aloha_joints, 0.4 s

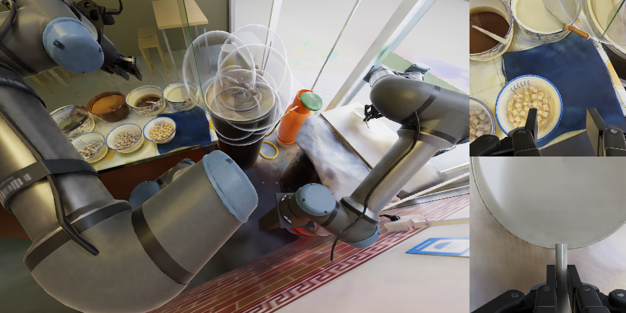R joints -126 -138 -59 -78 89 -10, 541 -863 71, -8 4 -100, -45 -89 0, 12. L joints -46 -54 -110 -84 69 41, 383 361 430, 49 -2 -87, -3 -100 0, 43. Camera -134 -2 747, 50 -2 -86, 0 -100 2
[-0.797, -0.949, -1.916, -1.471, 1.209, 0.712, 0.49, -2.193, -2.406, -1.026, -1.368, 1.562, -0.170, 0.13]

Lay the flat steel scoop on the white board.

[-0.797, -0.949, -1.916, -1.471, 1.209, 0.712, 0.48, -2.222, -2.419, -1.015, -1.366, 1.563, -0.155, 0.00]
